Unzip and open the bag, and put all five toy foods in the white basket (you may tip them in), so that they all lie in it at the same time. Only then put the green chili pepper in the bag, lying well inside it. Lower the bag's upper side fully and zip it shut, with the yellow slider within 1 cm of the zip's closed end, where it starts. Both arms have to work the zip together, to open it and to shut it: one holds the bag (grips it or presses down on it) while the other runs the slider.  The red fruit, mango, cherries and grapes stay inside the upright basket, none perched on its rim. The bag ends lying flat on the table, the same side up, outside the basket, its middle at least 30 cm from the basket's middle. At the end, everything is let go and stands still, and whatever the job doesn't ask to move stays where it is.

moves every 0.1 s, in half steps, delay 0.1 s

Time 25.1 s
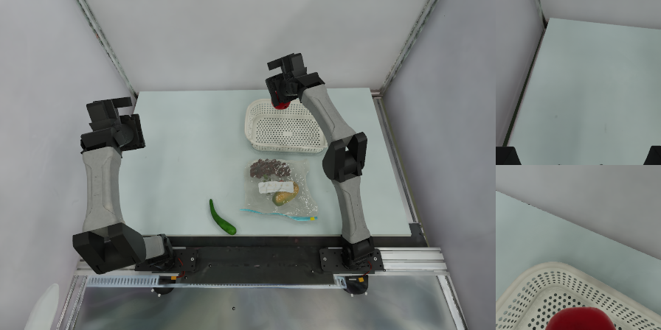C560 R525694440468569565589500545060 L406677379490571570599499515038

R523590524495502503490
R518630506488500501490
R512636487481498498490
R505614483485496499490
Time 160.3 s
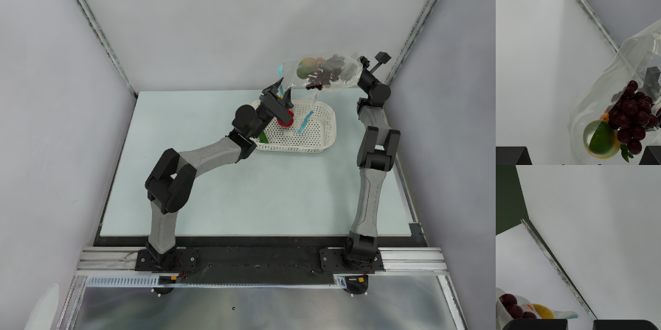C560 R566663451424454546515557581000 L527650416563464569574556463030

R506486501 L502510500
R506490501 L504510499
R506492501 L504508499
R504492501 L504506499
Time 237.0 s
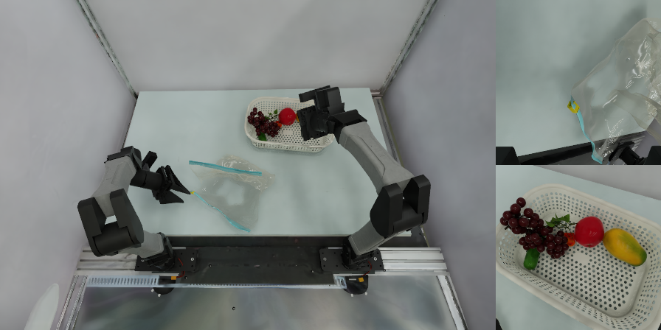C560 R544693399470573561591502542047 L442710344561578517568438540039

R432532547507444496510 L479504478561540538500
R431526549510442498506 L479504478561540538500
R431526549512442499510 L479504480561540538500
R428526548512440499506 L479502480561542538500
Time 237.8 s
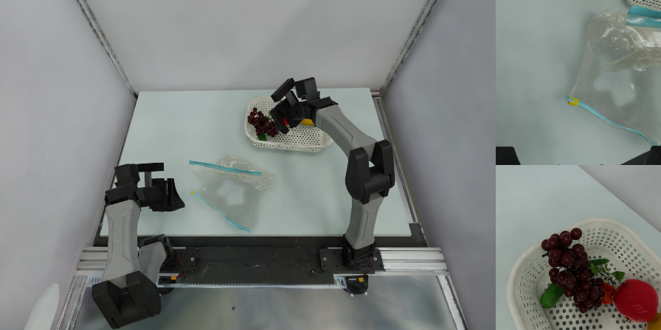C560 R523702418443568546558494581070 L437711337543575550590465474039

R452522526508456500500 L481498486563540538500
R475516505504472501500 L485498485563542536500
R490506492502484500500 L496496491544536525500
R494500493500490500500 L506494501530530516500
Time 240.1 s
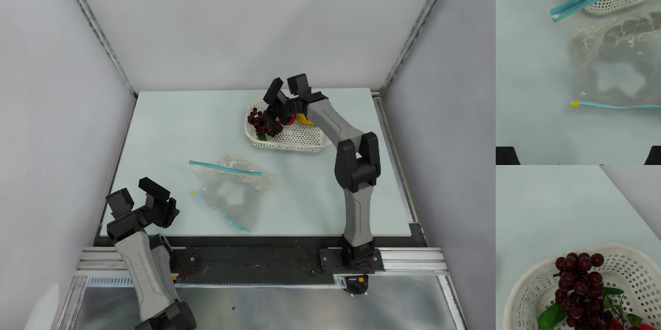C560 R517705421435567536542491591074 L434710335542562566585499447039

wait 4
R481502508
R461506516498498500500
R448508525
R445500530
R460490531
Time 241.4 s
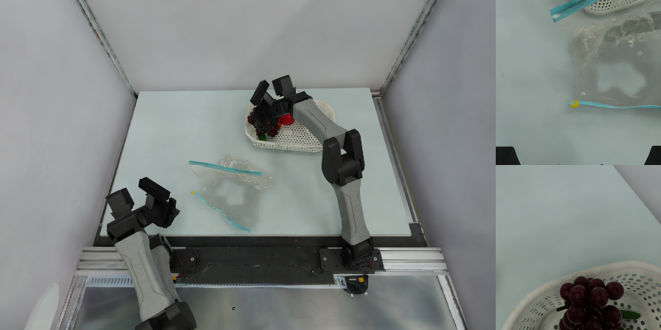C560 R506712425434568532539494592074 L434710335542562566585499447039

R477500527504504501500
R477496525507504503500
R476500521505502503500
R475502518
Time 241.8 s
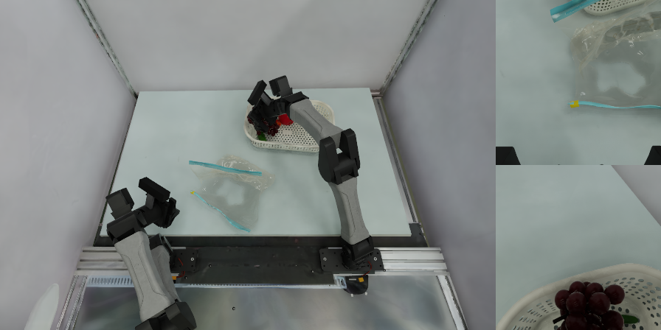C560 R504714427435568534540493591074 L434710335542562566585499447039

R475504516
R474506514
R474510512
R475510509
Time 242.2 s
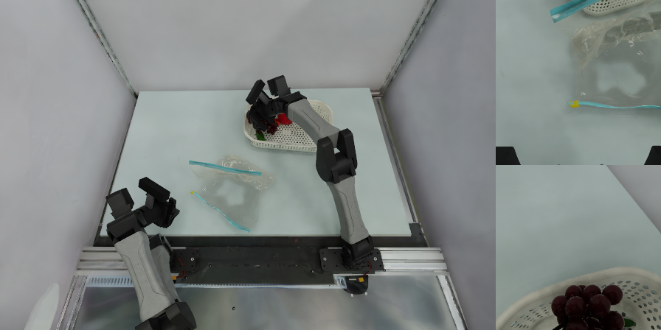C560 R502714430435568535540491591074 L434710335542562566585499447039

R478508505
R480508500
R482506500
R481506498
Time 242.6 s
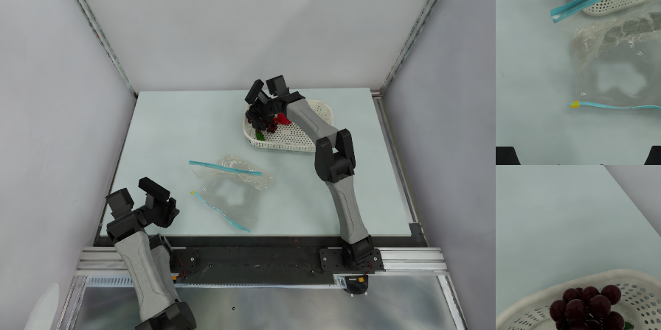C560 R502715431435568536541491591074 L434710335542562566585499447039

R481506498
R483506497
R485506497
R489506496
R494502499
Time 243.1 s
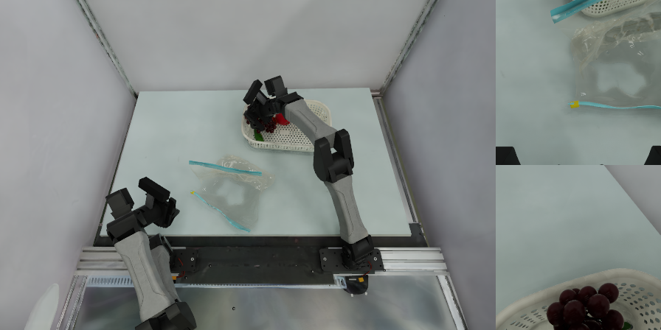C560 R500717430435568534540492591074 L434710335542562566585499447039

R498488502
R503482504
R503482504
R503484504
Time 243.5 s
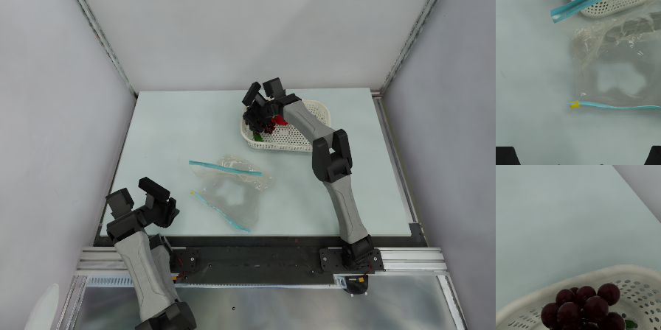C560 R499718430435568534540493591074 L434710335542562566585499447039

R503484504
R503484505
R503484505
R503486505
R505490503
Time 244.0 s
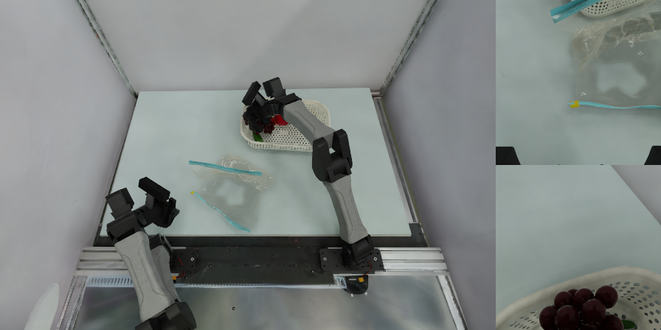C560 R499717430434568534540493591074 L434710335542562566585499447039

R505492503
R505492503
R504488509
R501484514
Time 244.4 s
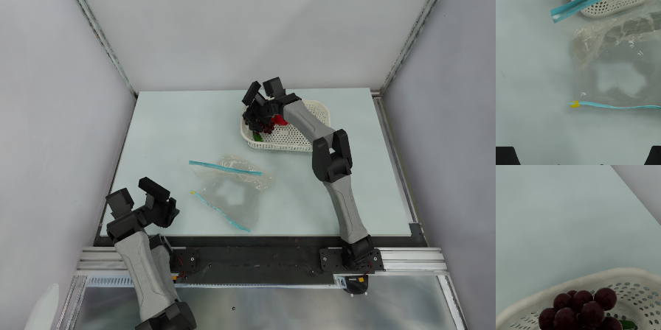C560 R499717430434568533540494592074 L434710335542562566585499447039

R495488517
R494506518
R494538511495500495500
R493556508492502493500
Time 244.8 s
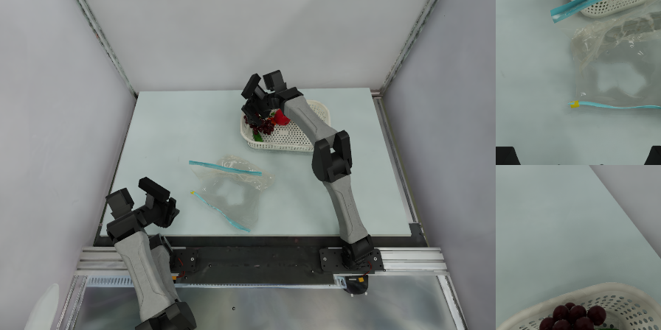C560 R497709432433564536540490591074 L434710335542562566585499447039

R495558507492502493500
R501552504492502493500
R500544502495502495500
R500536502495502495500
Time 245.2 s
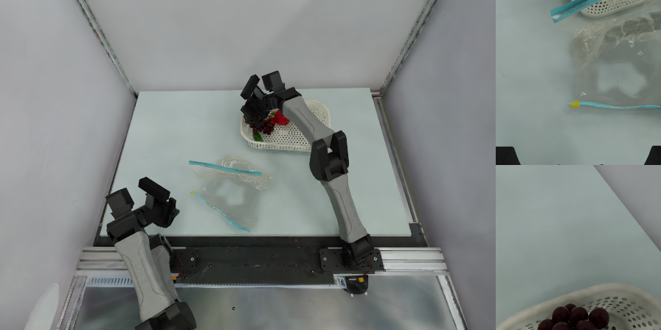C560 R497711433433565535540492591074 L434710335542562566585499447039

R502536502495502495500
R500536502497502495500
R502534500497502495500
R502526500
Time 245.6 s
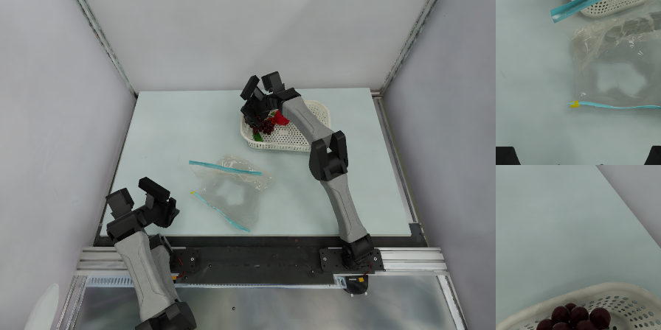C560 R497714433433566535540492591074 L434710335542562566585499447039

R502518500
R500514498
R499512496
R499512496
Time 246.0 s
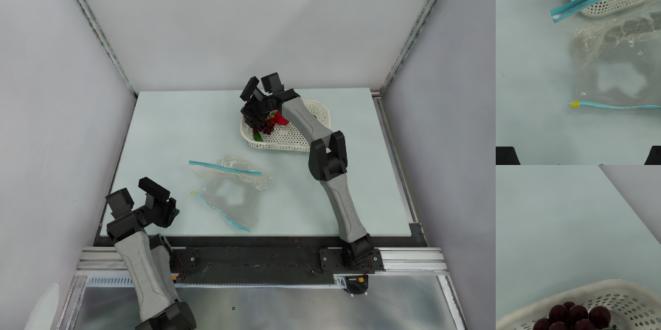C560 R497714434434566535540492591074 L434710335542562566585499447039

R501512496
R502508498
R502504498
hold
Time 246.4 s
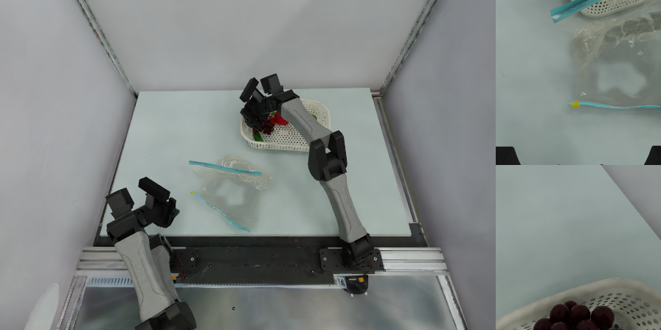C560 R497716433435567535540492591074 L434710335542562566585499447039

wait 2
R500496500
R500496500
R500496500
R500496500
R500494500
R500494500
R500494500500500502460
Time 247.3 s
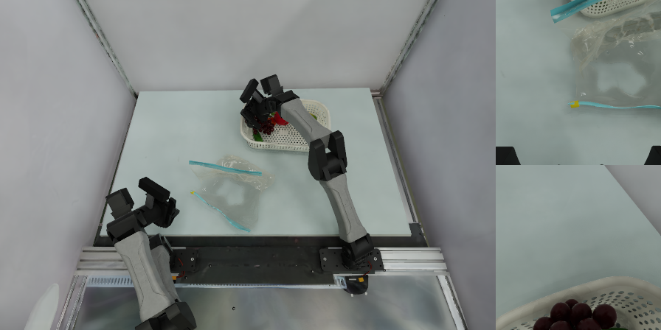C560 R497717433435568535540492591074 L434710335542562566585499447039

R500494500500500502460
R500494500500500502460
R500494500500500500460
R500494500500500500460
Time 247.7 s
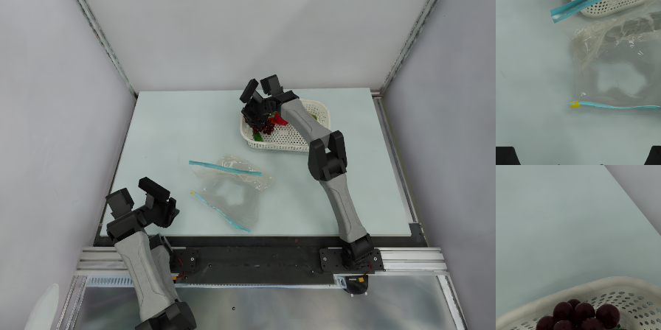C560 R497717433435567535540492591058 L434710335542562566585499447039

R500494500500500500460
R500494500
R500494500
R500494500
R500494500
R500492502
R500492502
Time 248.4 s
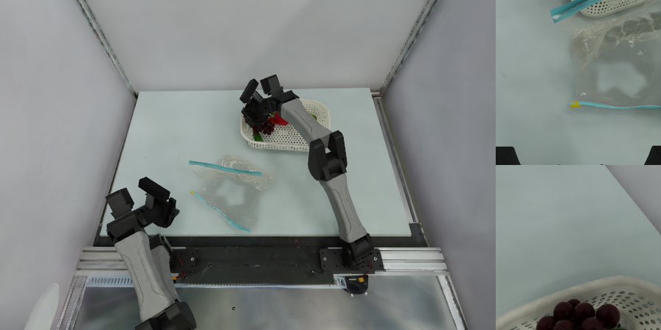C560 R497717433435568534540492591058 L434710335542562566585499447039

R499494504
R499496504
R499496504
R499496504
R499496504
R499496504
R499496504
R503484504
R507470503
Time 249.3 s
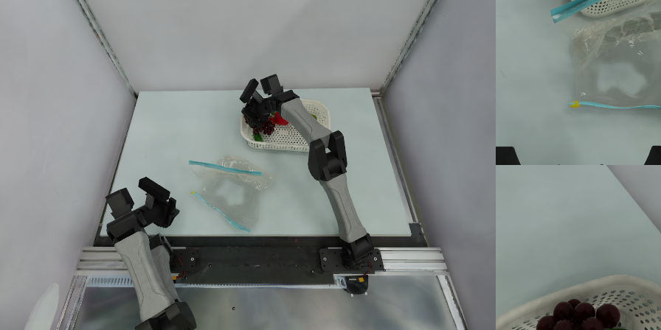C560 R497716433435568534540492591058 L434710335542562566585499447039

R510464500
R513466495
R533480491496502493490
R552486487495504485490
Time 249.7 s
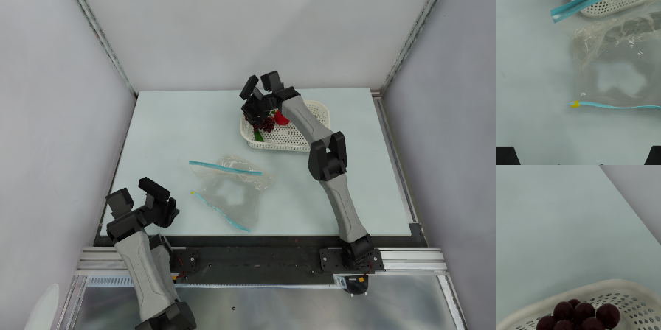C560 R498713431436569533540494591058 L434710335542562566585499447039

R572486491495508478490
R587484496501510473490
R596482498502512471490
R599480495502510469490
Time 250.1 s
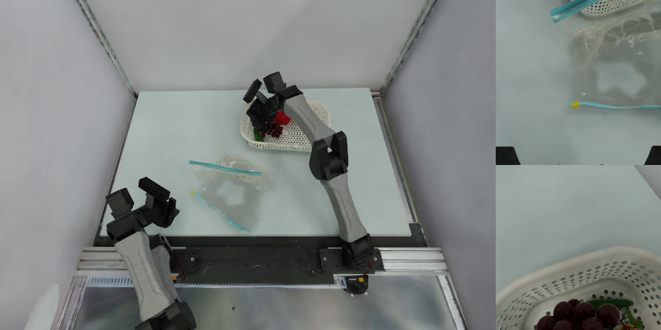C560 R507717428445579529542496591058 L434710335542562566585499447039

R602480489501510467490
R602478489501510467490
R601480485501510465490
R599486483499510465490
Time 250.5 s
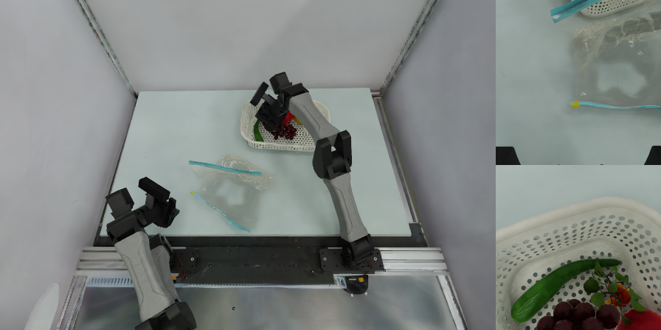C560 R518719426458586527544493590058 L434710335542562566585499447039

R591496485496510464490
R583504487496510464490
R560498495501508473490
R549508502501508475490
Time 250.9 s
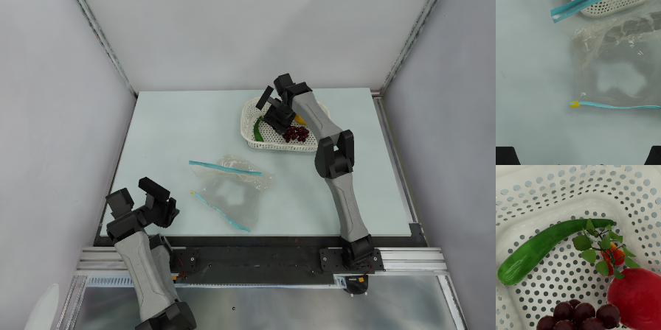C560 R528721424472593525546490588058 L434710335542562566585499447039

R547518498497508474490
R545526499495508475490
R533524501496506480490
R526530499495504485490
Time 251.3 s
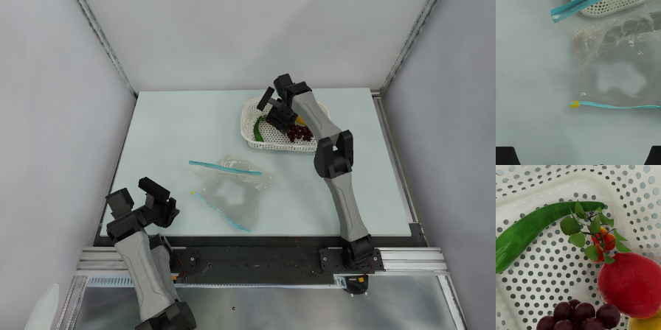C560 R533722424482595526548485587058 L434710335542562566585499447038

R522530497496504489490
R520528498496502491490
R518526496496502491490
R517532494496502491490
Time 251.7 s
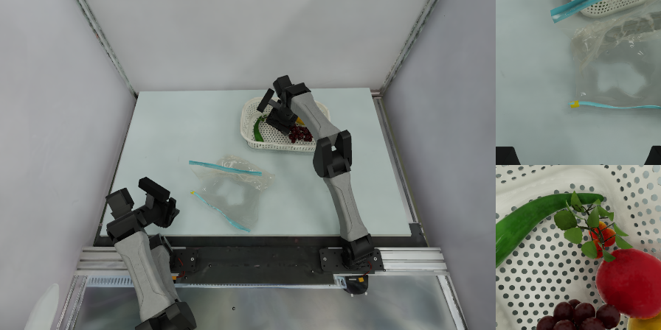C560 R534724425484595526548484586058 L434710335542562566585499447038

R517538492494502493490
R518544488492502491490
R519538484492502491490
R519532484492502491490
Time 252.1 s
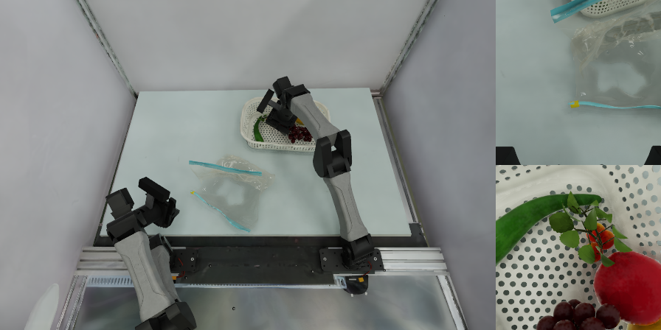C560 R534726426484595527548483586058 L434710335542562566585499447038

R519530484492502491490
R519526482490502492490
R521526481490502492490
R519526482490502492490
R519526482492502491490
